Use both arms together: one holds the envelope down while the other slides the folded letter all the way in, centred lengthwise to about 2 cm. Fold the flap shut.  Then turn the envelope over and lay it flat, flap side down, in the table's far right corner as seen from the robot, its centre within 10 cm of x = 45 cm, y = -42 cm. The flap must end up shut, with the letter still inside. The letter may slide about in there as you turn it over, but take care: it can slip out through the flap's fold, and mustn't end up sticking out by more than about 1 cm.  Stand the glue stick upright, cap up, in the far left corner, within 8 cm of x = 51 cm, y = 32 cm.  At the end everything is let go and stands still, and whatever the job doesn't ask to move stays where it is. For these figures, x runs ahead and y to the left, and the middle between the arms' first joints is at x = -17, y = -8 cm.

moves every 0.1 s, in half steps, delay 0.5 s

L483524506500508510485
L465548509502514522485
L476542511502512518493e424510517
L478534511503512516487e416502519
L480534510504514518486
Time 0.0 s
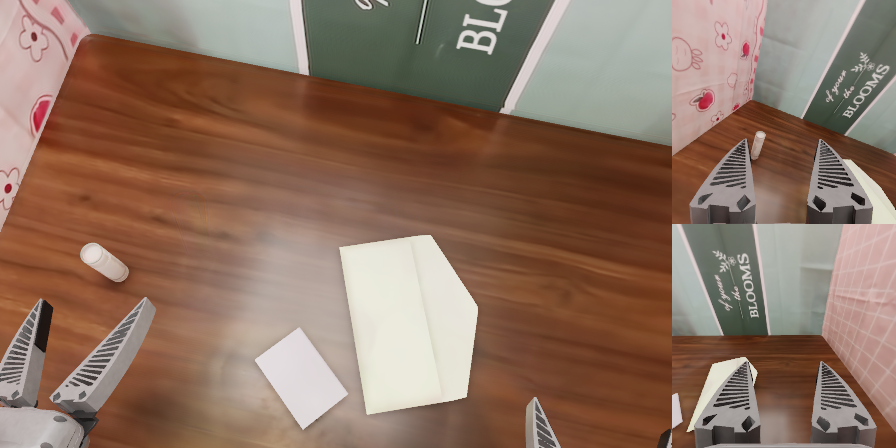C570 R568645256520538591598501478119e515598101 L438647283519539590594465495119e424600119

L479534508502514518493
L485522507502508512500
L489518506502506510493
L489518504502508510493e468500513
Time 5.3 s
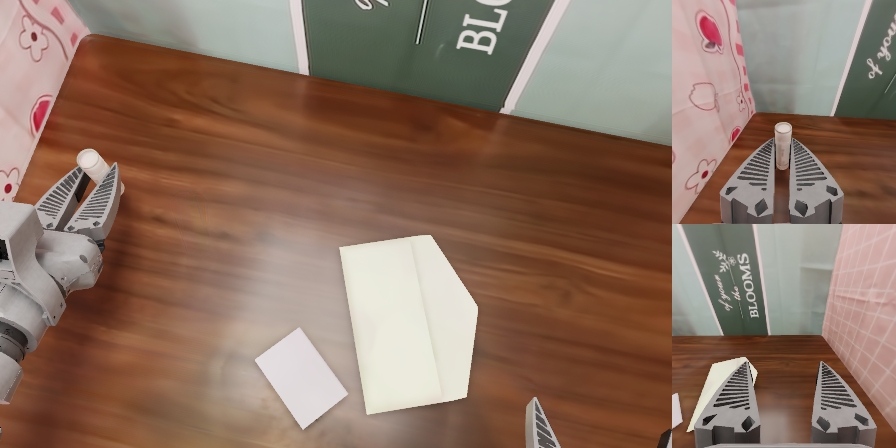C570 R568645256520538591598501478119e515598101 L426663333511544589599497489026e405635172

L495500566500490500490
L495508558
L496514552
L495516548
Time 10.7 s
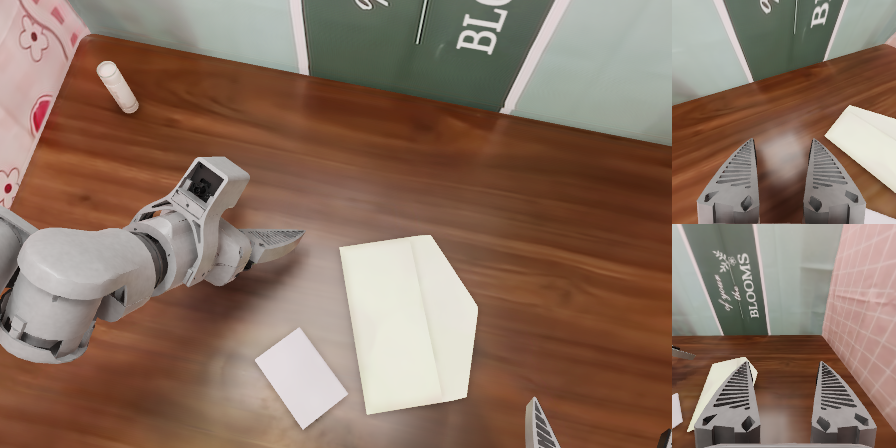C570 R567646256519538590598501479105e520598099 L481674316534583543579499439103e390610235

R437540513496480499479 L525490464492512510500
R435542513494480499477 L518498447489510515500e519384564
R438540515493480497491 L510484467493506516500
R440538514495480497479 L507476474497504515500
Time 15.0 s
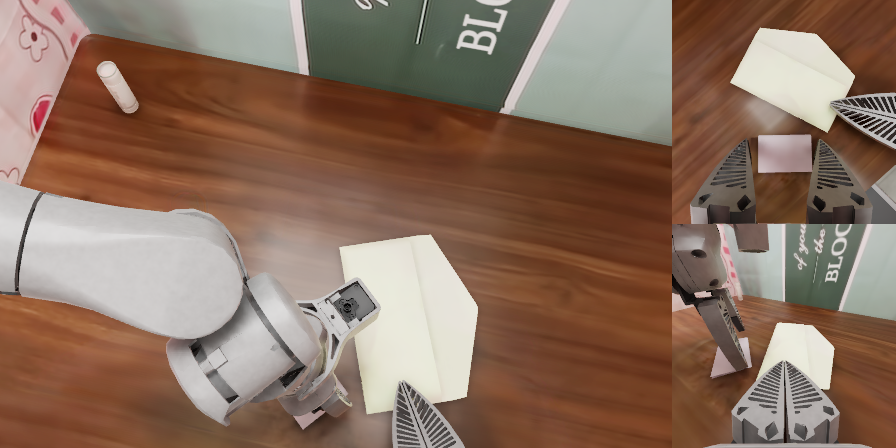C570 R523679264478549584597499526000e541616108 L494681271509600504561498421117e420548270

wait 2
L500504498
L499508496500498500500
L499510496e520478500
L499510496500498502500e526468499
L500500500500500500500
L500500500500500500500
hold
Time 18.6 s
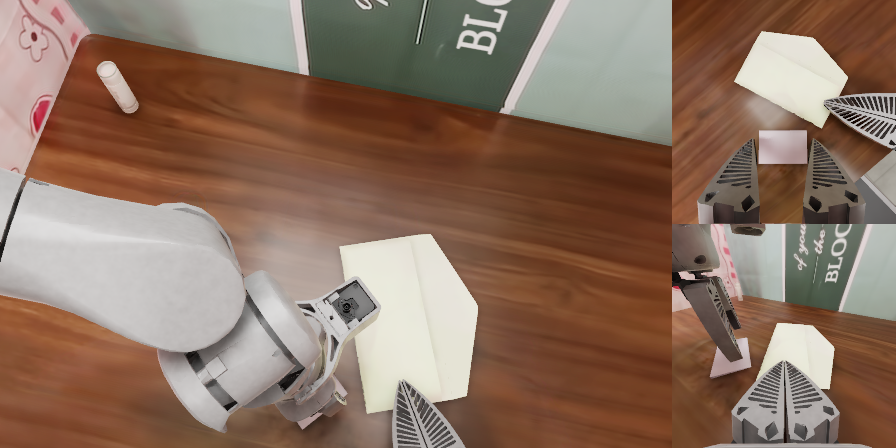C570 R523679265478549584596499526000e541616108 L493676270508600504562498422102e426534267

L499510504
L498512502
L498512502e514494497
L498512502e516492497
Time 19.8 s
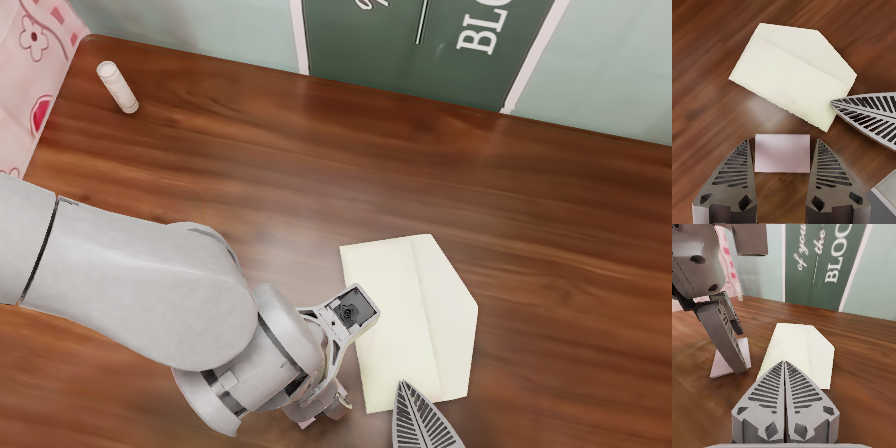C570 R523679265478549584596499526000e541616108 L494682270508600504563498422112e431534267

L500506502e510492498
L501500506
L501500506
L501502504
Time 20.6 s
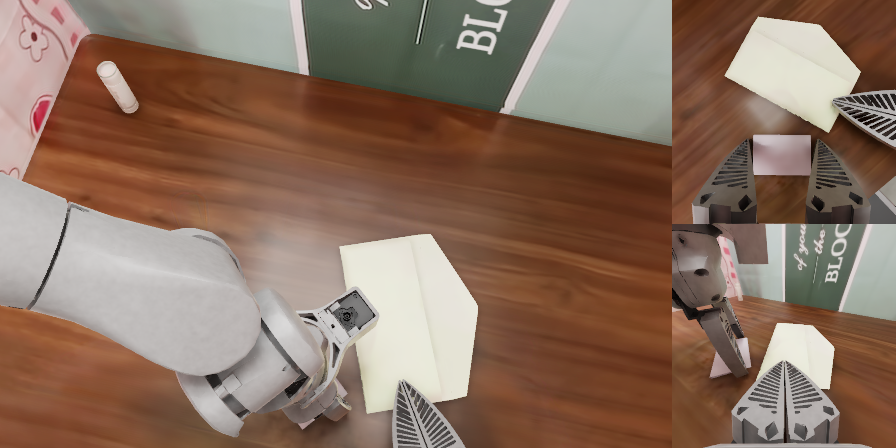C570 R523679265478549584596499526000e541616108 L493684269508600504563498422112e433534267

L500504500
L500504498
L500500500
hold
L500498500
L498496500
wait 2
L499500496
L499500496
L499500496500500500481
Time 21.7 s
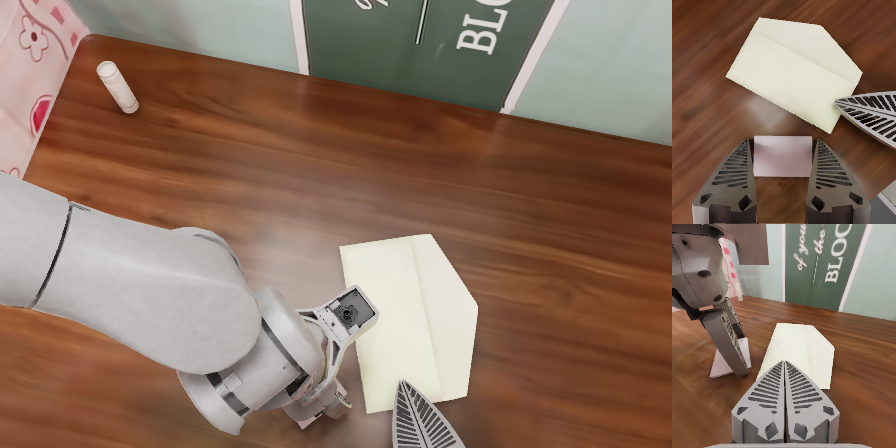C570 R523679265478549584596499526000e541616108 L493685270508600505563498423112e433534267

L499500496500500500481
L500498500500500500492
hold
L498472502
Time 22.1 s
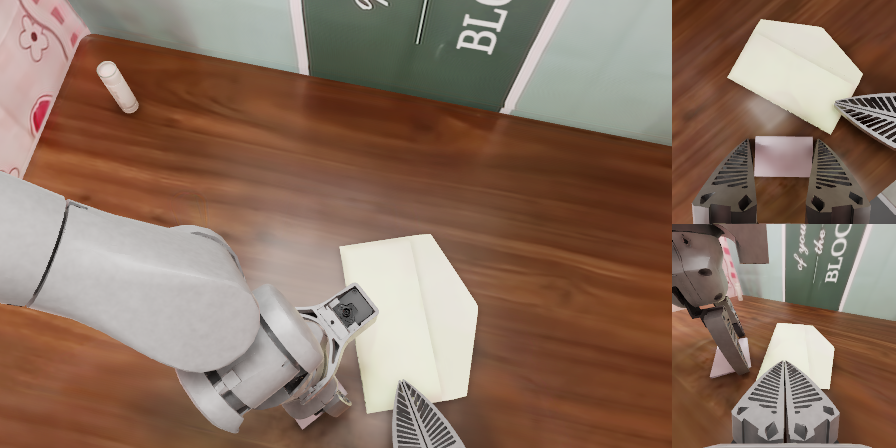C570 R523679265478549584596499526000e541616108 L493684271508600505563498423112e433534267

L498446502
L500458502500500500507
L501484504
hold
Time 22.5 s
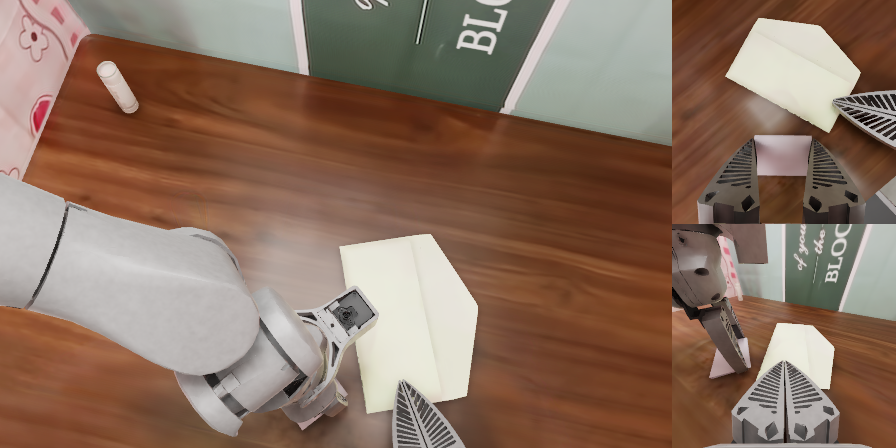C570 R523679265478549584596499526000e541616108 L493684270508600504563498422098e432533267

hold
hold
hold
L513498514502516498500
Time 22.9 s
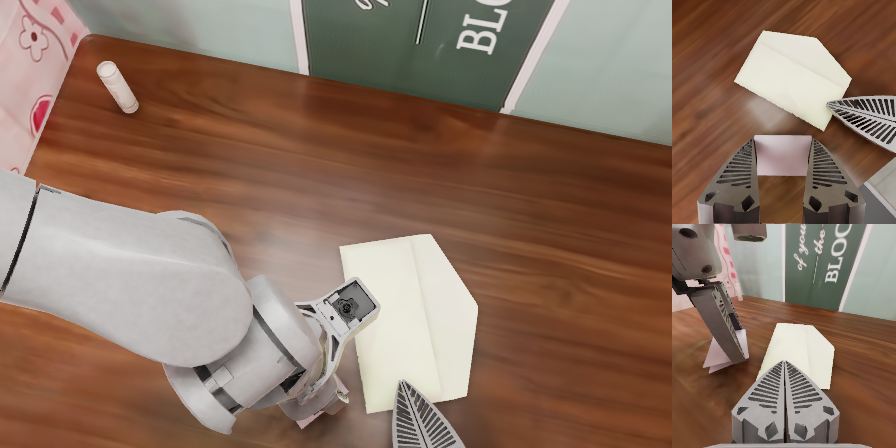C570 R523679265478549584596499526000e541616108 L493678270508600504563498423098e431529265

L524496530503532495500
L528496537503538495500
L527498533501536496500
L529500531501536494500
L531500531503536493500e502518508
L542502528501532496500
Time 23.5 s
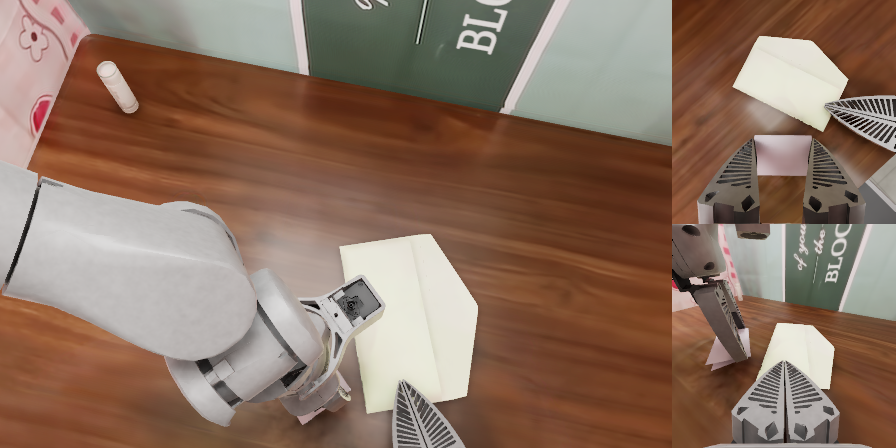C570 R523679265478549584596499526000e541616108 L496677274511599505554498416098e432529265

L552506524500526498500
L563508518500514500500
L569508511
L568508505e557528501
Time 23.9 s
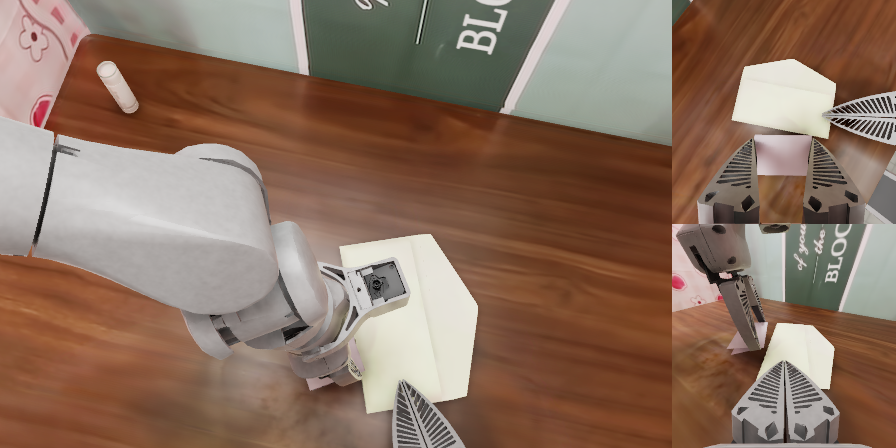C570 R523679265478549584596499526000e541616108 L504675282516599503530498405098e435530266

L568508503e555532499
L564514503
L570512504
L543508502
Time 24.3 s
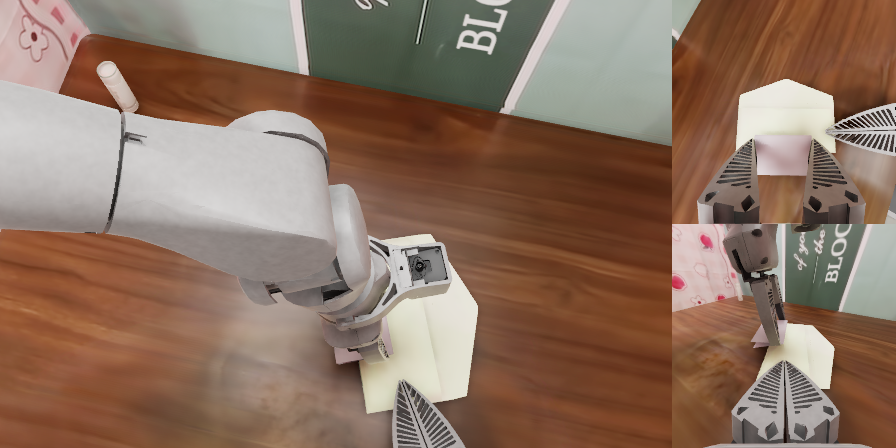C570 R523679265478549584596499526000e541616108 L517675287518598502519499402098e443533266

L543510502
L558512507
L564512503
L549524500
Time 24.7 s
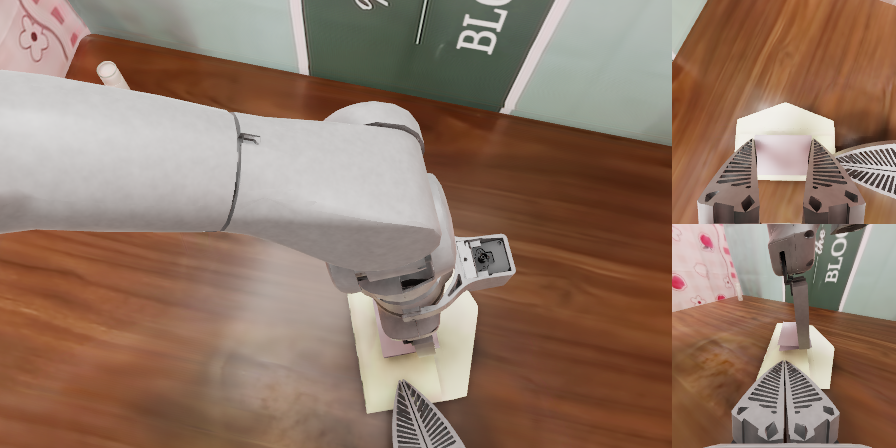C570 R523679265478549584596499526000e541616108 L531676289518598502519498402098e454538265

L541538500
L522532498
L509520494e504522501
L500512498e495516507
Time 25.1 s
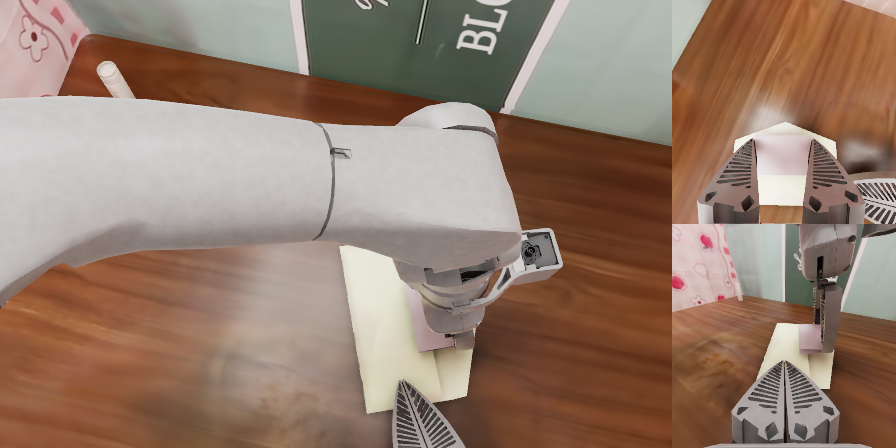C570 R523679265478549584596499526000e541616108 L541677291518598502519498402098e465542261

L494516499
L490510500
L485506499
L485504497
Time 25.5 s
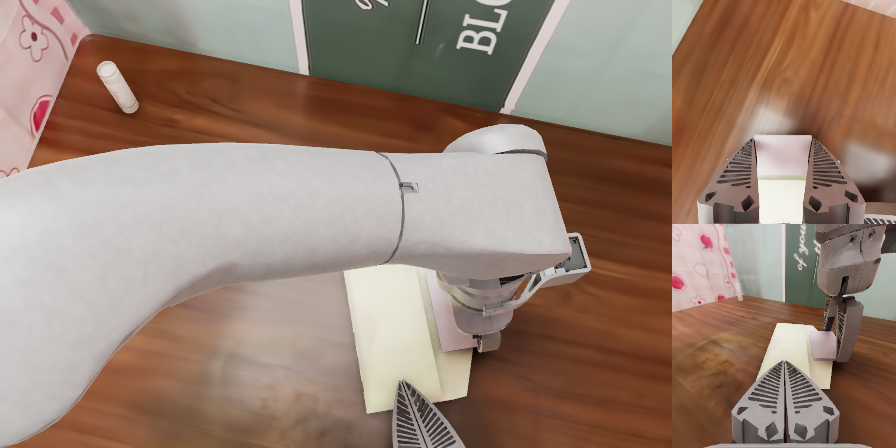C570 R523679265478549584596499526000e541616108 L547681291518598502519498402098e472546258

L487500496
L479500496
L475500497
L475498497
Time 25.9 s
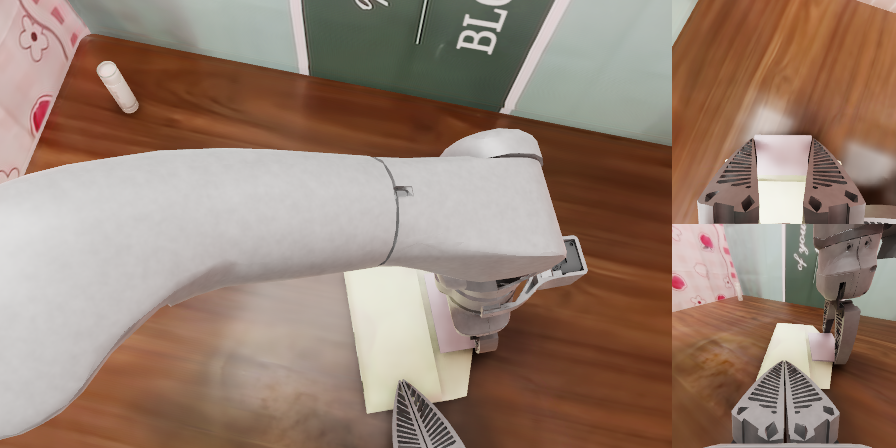C570 R523679265478549584596499526000e541616108 L545683291517599502519498402098e470548260

L485498499
L490498500
L489500498
L489500498
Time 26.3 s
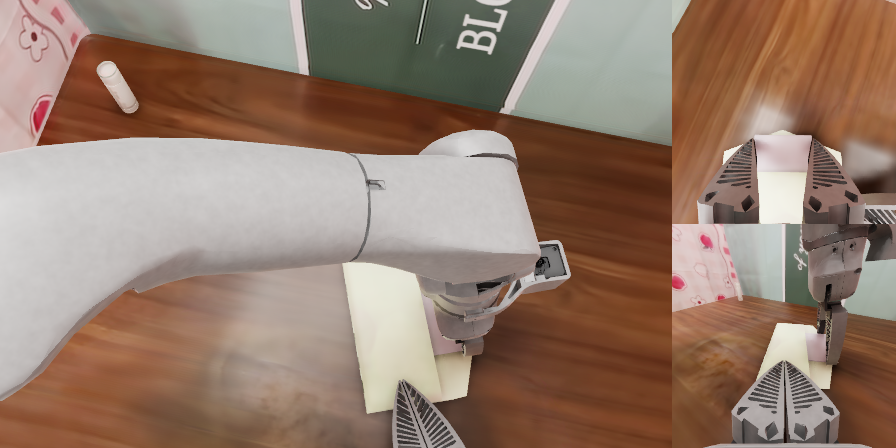C570 R523679265478549584596499526000e541616108 L541684290517599501519498402098e466547262

L489500498
L490500500
L492500500
L492500500
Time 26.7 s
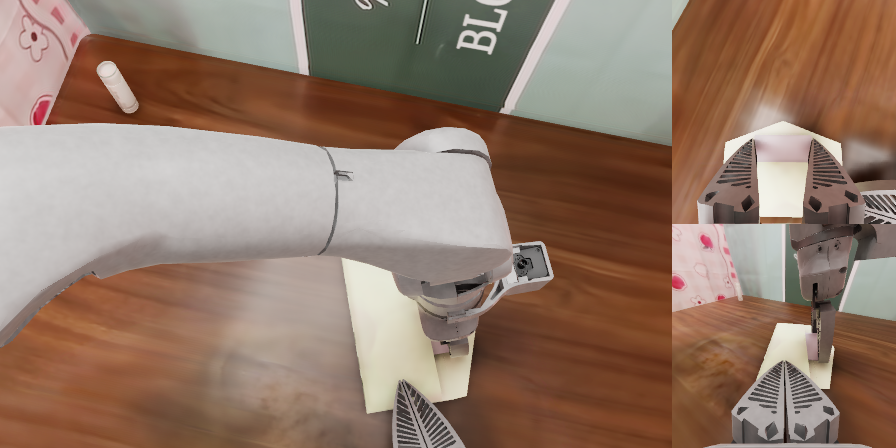C570 R523679265478549584596499526000e541616108 L537683289517599501519498402098e462546264

L494500499
hold
hold
hold
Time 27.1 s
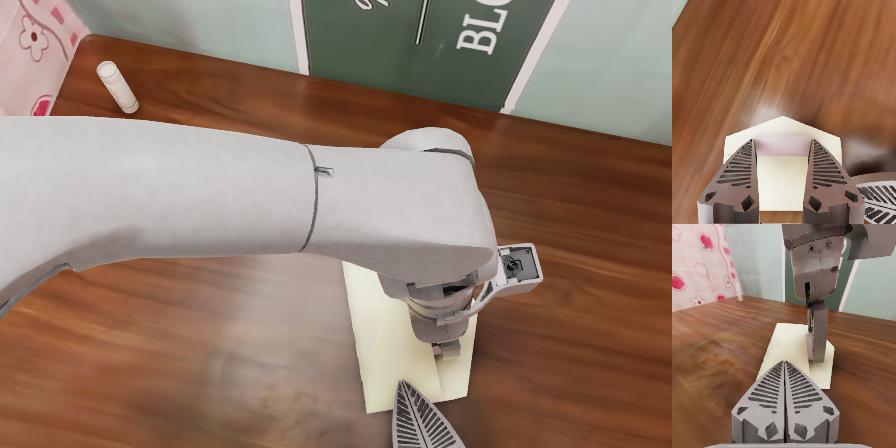C570 R523679265478549584596499526000e541616108 L535683289517599501519498402098e460545265

hold
L500502500500500500514
L500500500500500500513
L515500503499500504509
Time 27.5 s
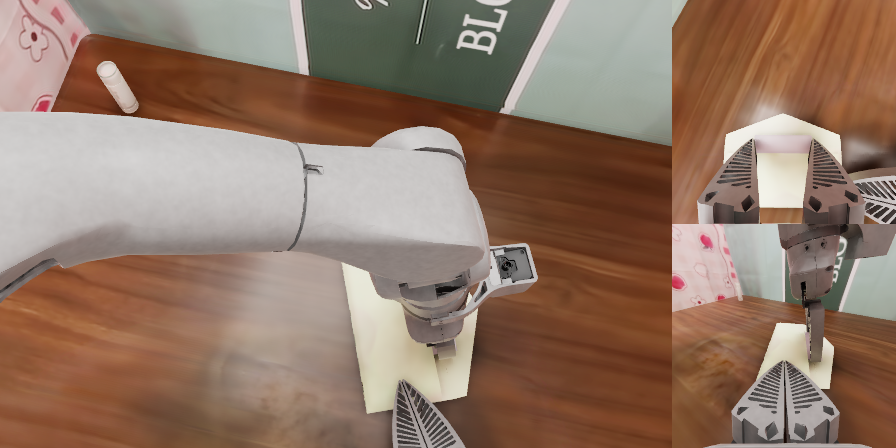C570 R523679265478549584596499526000e541616108 L534683289517598501519498402097e459545265

L532500506498500511500
L538502505497502517500
L537506501497502517500
L524504495498502511481
L509504492499502504481
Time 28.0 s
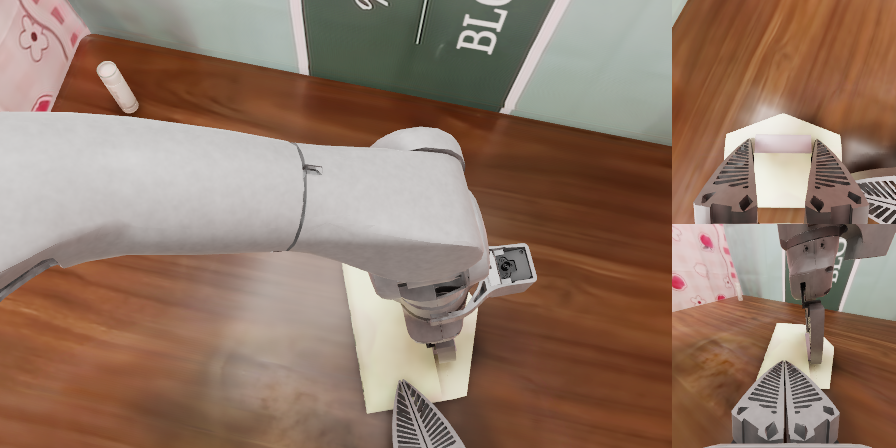C570 R523679265478549584596499526000e541616108 L535683289517599501519498402109e463546263

L497504496500500502472
L493502497500500502483
L480502492498500502492
L465504489
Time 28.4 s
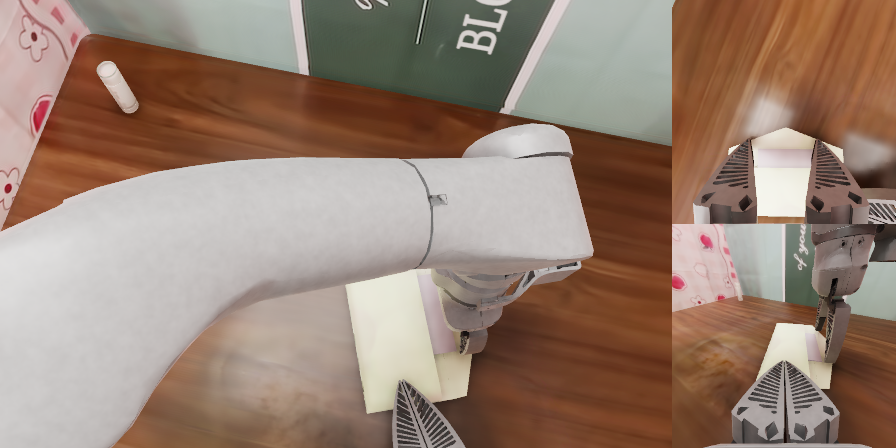C570 R523679265478549584596499526000e541616108 L542683291508600499519498402099e477548255

L458500494499498504500
L463498497e480486512
L473498499
L484498503
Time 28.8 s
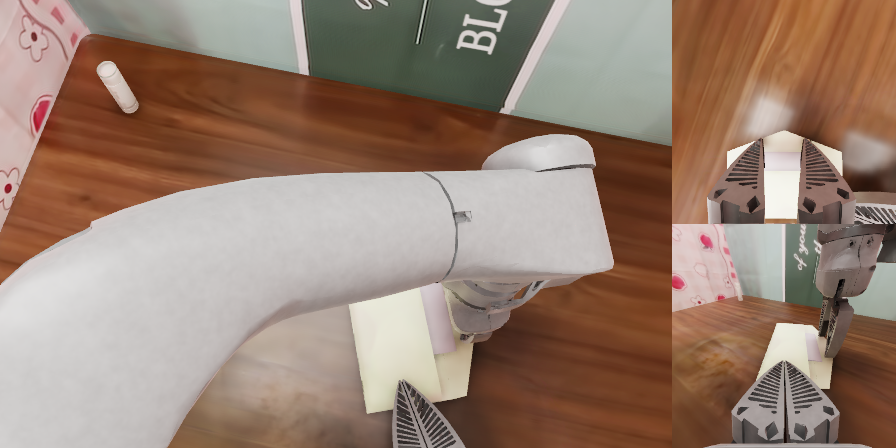C570 R523679265478549584596499526000e541616108 L541683290507600499518498402069e478548254

L488498502
L498484502
L509470502
L508478500
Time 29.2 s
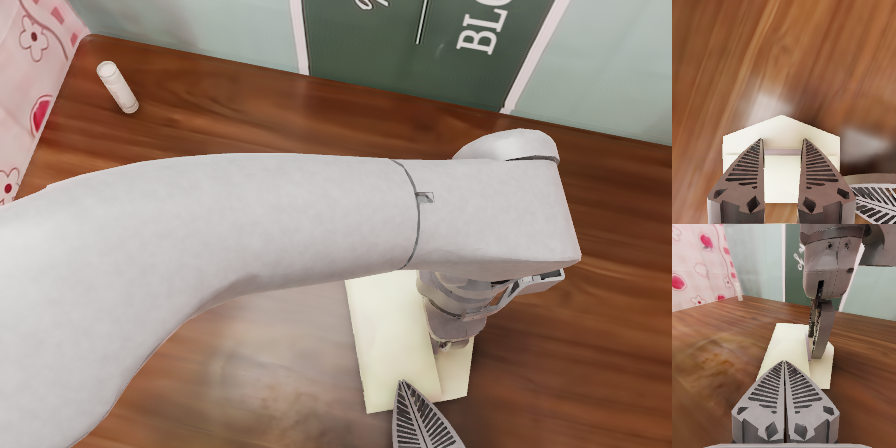C570 R523679265478549584596499526000e541616108 L534684288505600498519498402069e474546257

L502492502e511494492
Le509496492
L504496501
L504496501
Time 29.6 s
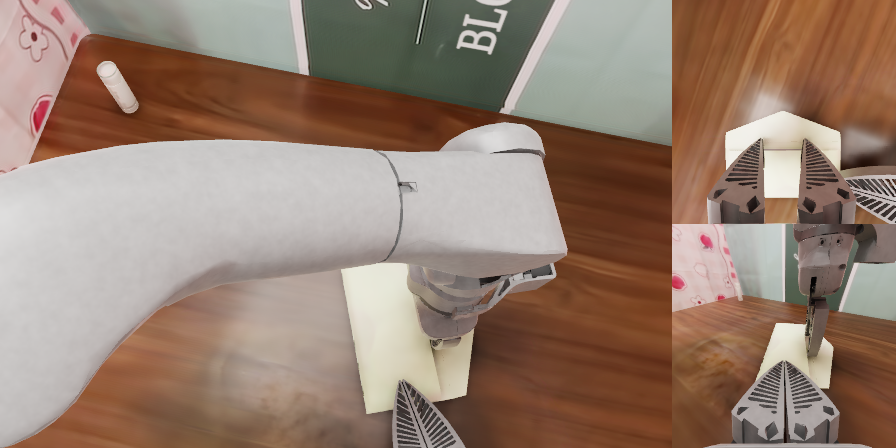C570 R523679265478549584596499526000e541616108 L533681289505600499519498402069e472545258

hold
hold
hold
R504490501 L493500505500518502505
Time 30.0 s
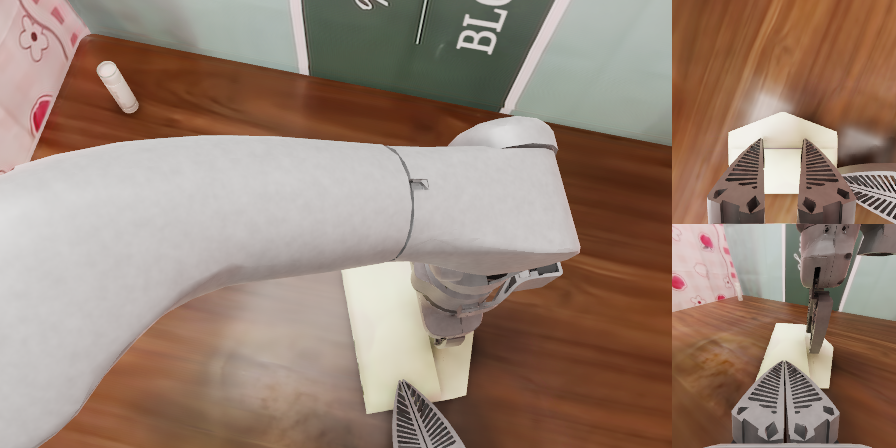C570 R523679265478549584596499526000e541616108 L533680288505600499519498402069e473543257

R509480504 L486500511500534502505
R516480509493500516500 L486500511500540502507
R523482514487500529500 L486498511502538502505
R535486523486502533500 L486498511502538502507
R540488527489502535500 L484498511500540500505
R542492528487502535500 L484498513500540500507e478494513
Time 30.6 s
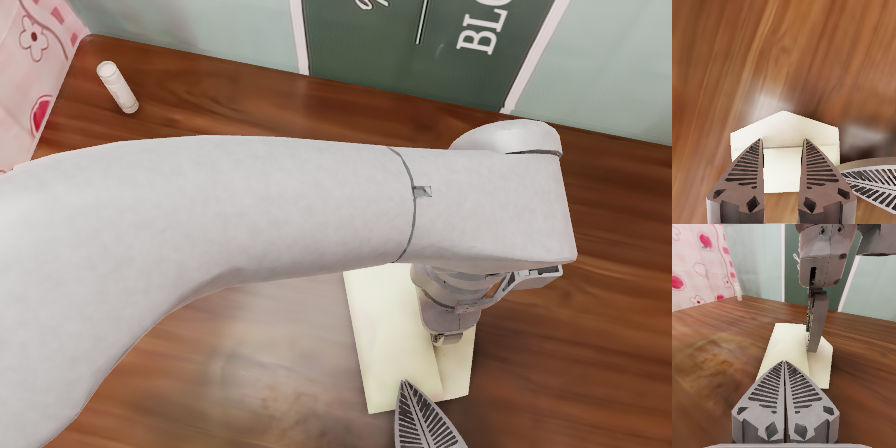C570 R525678265478550584597498526000e542618110 L532680290504600498507498400073e473542256

R542492528487502535500 L484498513500540502505e478498515
R540492529487502535500 L483504507498538502507
R542492528487502537500 L481506506498538500505
R542492528487502535500 L484502509500538500507
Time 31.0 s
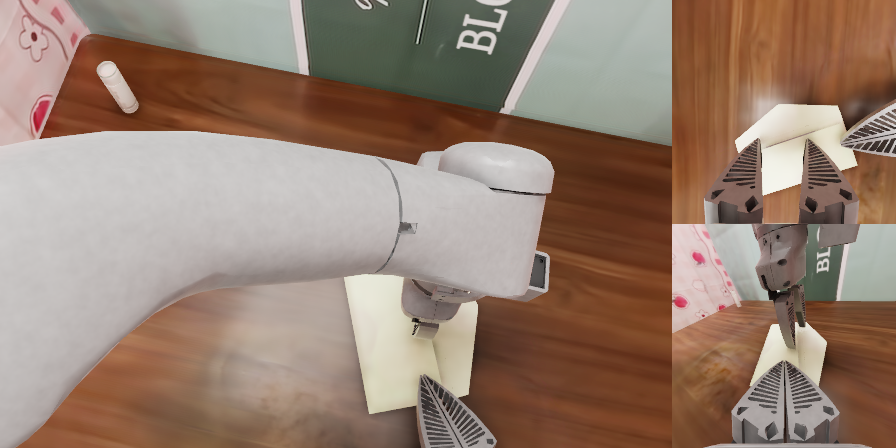C570 R531677267467552579594523524000e543625118 L530680293502600499479499402080e472539256

R542492528487502535500 L484500511500538502505
R543490530487500535500 L484500511500540502507
R542490528488500533500e569504570 L484500513500538500505
R529490521494500520500e554496534 L491498506500522500500
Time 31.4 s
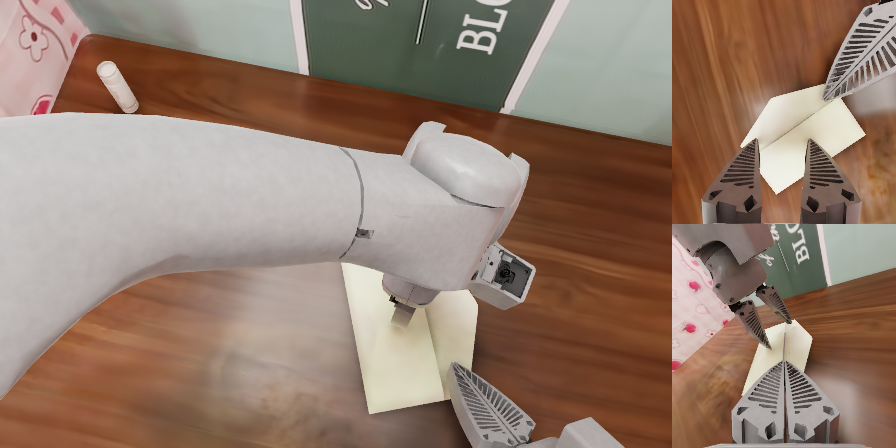C570 R539677270455551574585549518000e548634134 L528680296501600499453499412087e469538258

R518500511 L489500506500524500505
R505498505 L484500511500534502505e484506511
R499496504 L482500512500538502507
R499496504e520492486 L484504509498538500505
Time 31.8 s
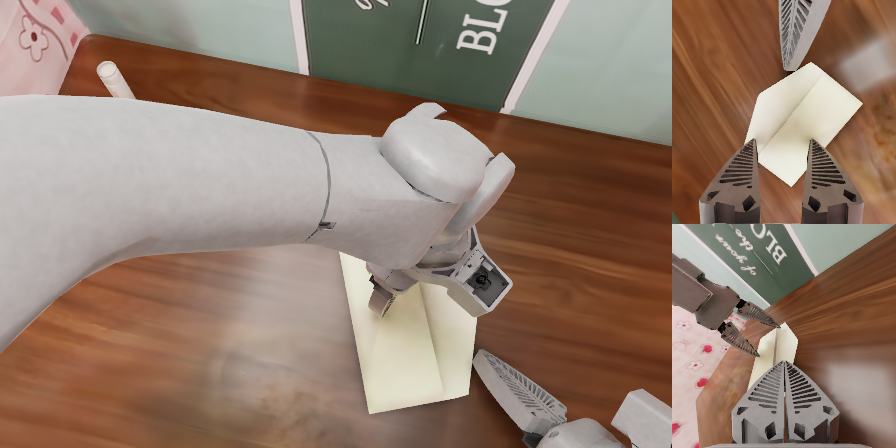C570 R546675274443545569570571512000e557638148 L525680299500600499430499428095e467537259

R499494504e525488483 L481506508498536502507
R504504499 L485504507500530502505
L489504504500524500500
L493502504500512500500
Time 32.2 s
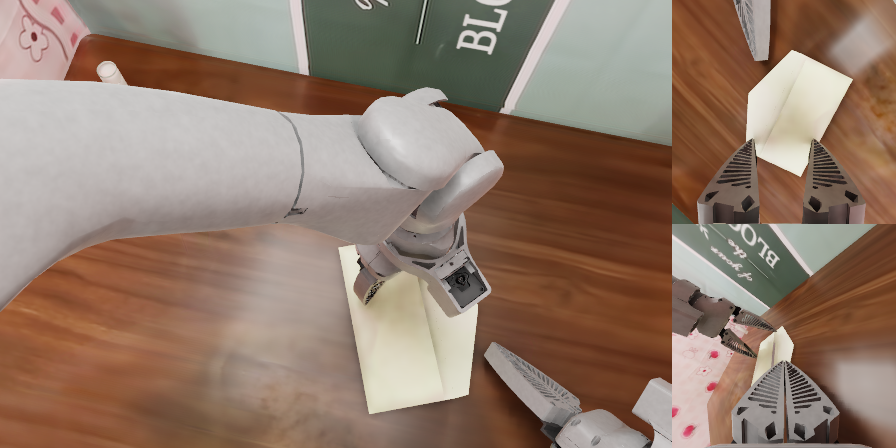C570 R549676275442545568568572510000e562637151 L524680301499600501417499445100e465537260

Re525486481 L493502507500512500505
Re530484476 L491502508500518500505
R505506497 L489504506500520500500
L491504506500518500500
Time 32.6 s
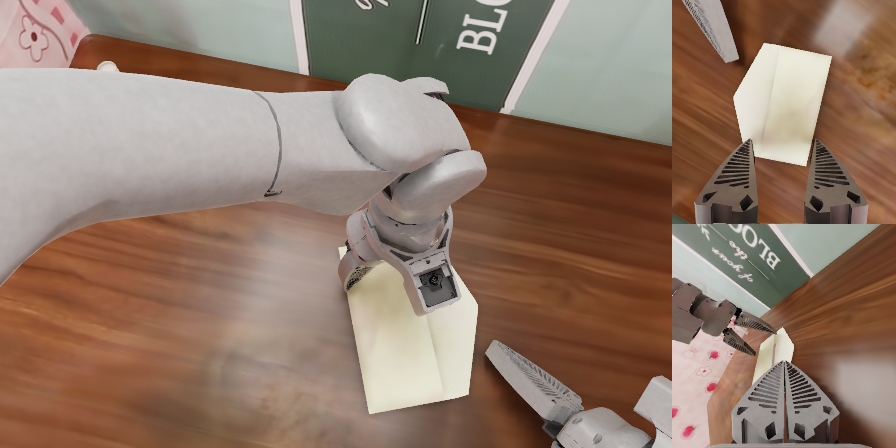C570 R549675275442545569569572511000e565636149 L521680302498600501406498465106e464538261

L495504503498510500500
Re514490489 L498504500
Re514492489 L498504498
R504502499 L497504496
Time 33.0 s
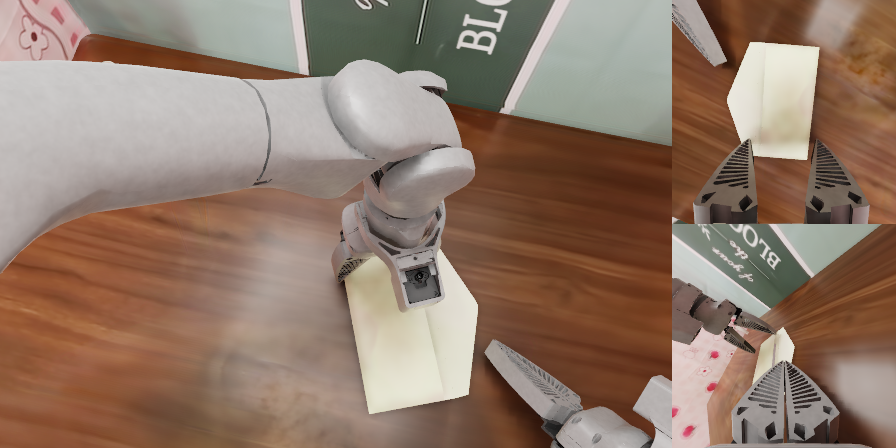C570 R549675275442545569569572511000e568635148 L520680303498600502403498476109e463539261

L497504496
L497502496
L499502496
hold
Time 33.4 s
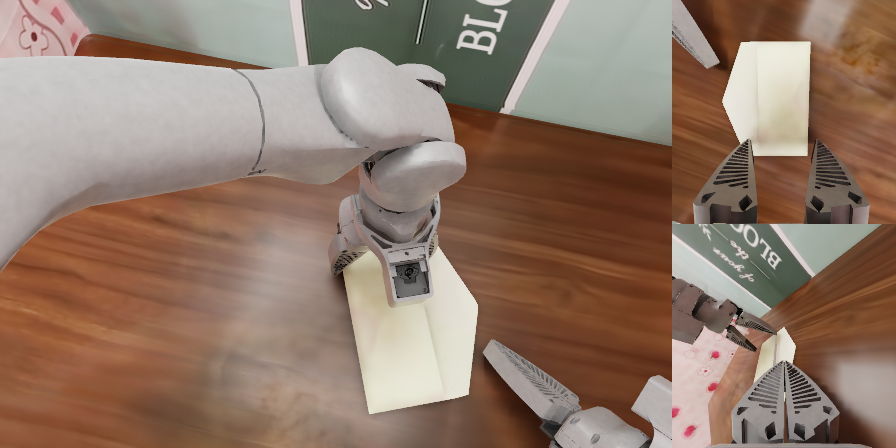C570 R549675275442544569569572511000e568634147 L520680304498600501402498480109e463540262

hold
hold
hold
L502508502
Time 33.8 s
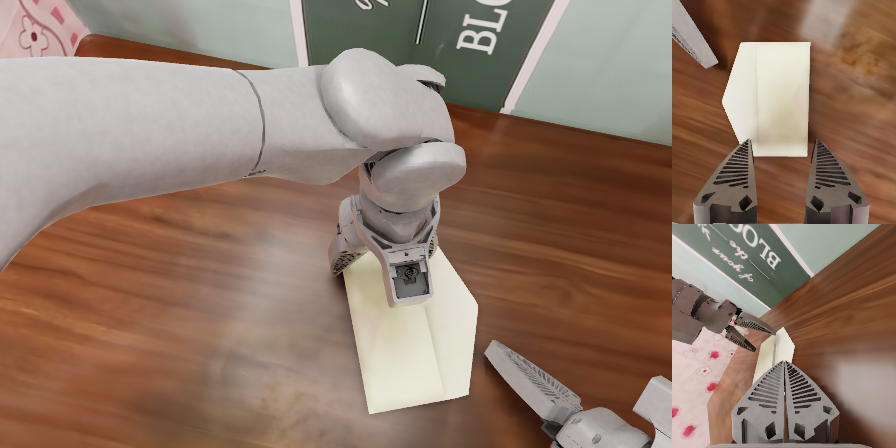C570 R549675275442544569568572511000e569634146 L520680303498600501402498480109e463540262

L504514501
L502514502
Re516490489 L500510502
Re520488486 L501504504502500500468
R504504499 L503500504502500498468
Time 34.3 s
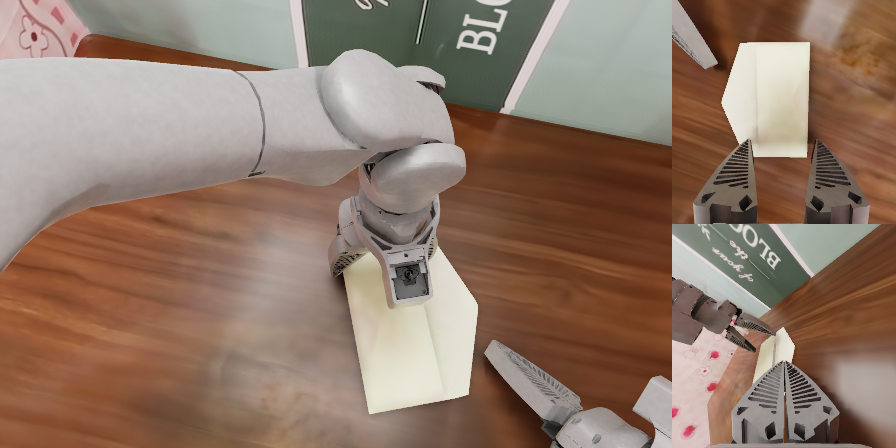C570 R549675275442544569568572511000e570634146 L520681303498600501402498480109e463540262

L503498504502498498485
L501496506501498496500
Re516488489 L501492506503498485500
Re518486488 L499486506505500476500
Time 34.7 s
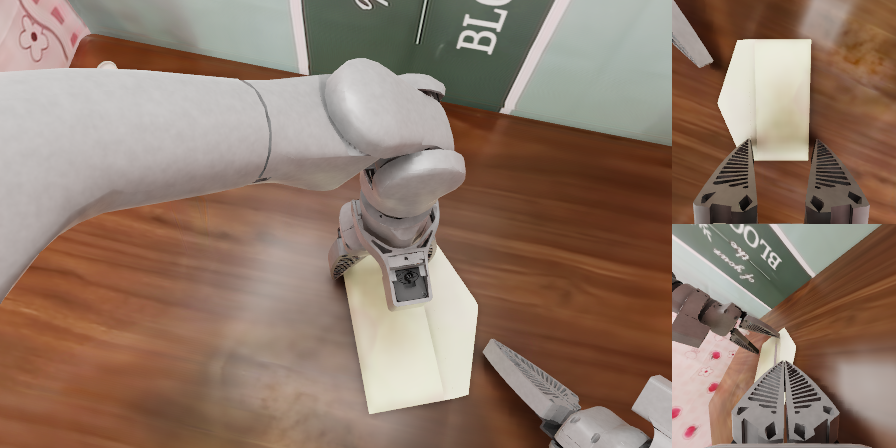C570 R549675275442544569568572511000e571633146 L520683303498600501402498480093e464542262

R501502504 L497482505508500468506
R494500509 L497480505509498462500
R500500500 L500500500500500500500
R500500500 L500500500500500500500
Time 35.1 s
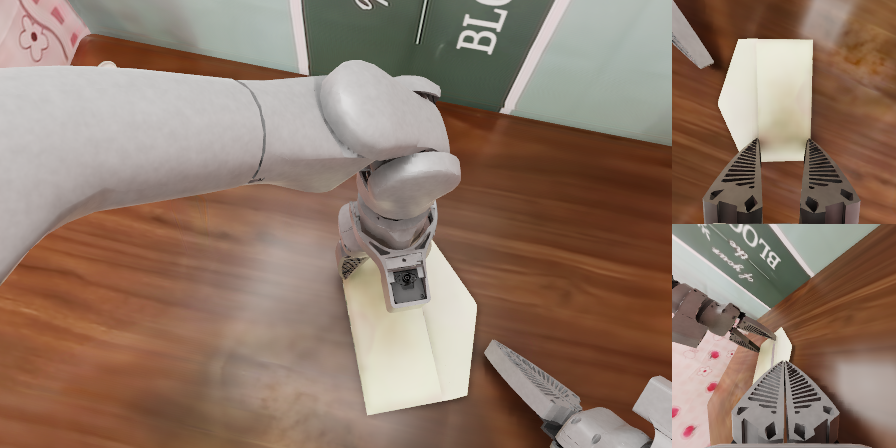C570 R548675275442544569568572511000e572632145 L520682303502600501402502480082e461540262

hold
R501498504
R501498504 L501498504
R501498504 L501498504
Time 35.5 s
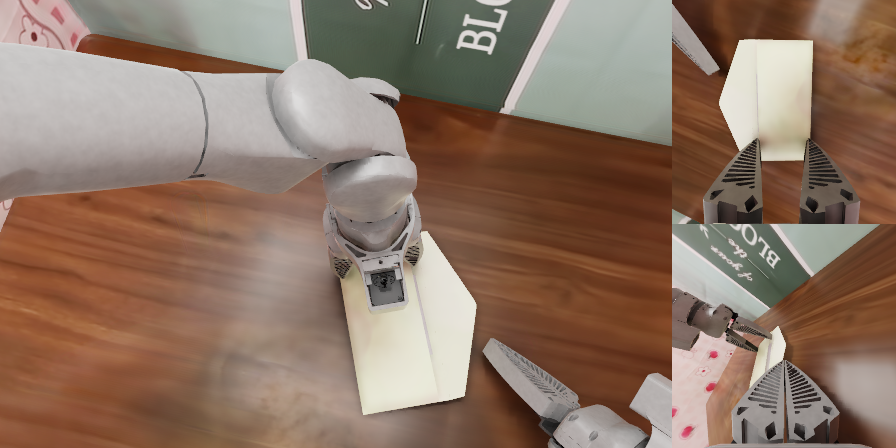C570 R548676276442545568569572511000e573631144 L520681303506600502402507481081e457536263

R500498502500500498538 L499494504501500494500
R500496502500500498538 L498490502502500489500
R495494507502502500489 L496484501504500479500
R494498509502504500467 L494482501506498470500
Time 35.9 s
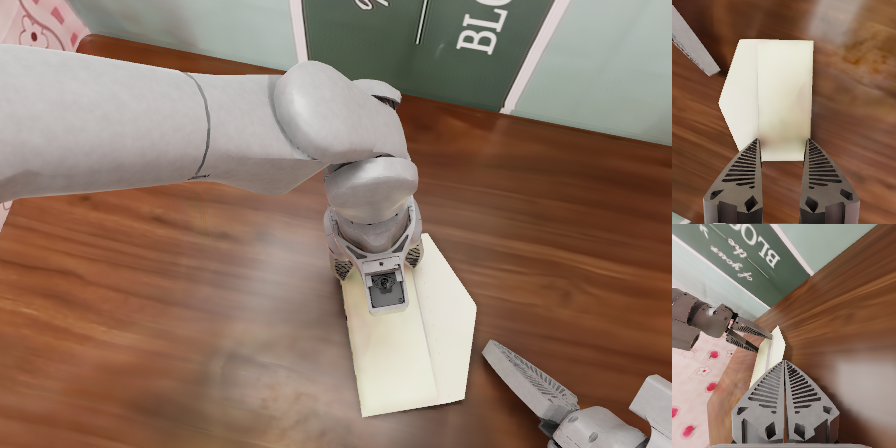C570 R548676276442545568568572511000e573631144 L519681302507600502402507481081e455535264

R481498528500502502483e498506513 L492480502505498466500
R470496543e502508532 L492480502505498466500
R475492556 L495486503504498481500
R471490557 L496492503501498494500
R479468539 L505502503498500513500
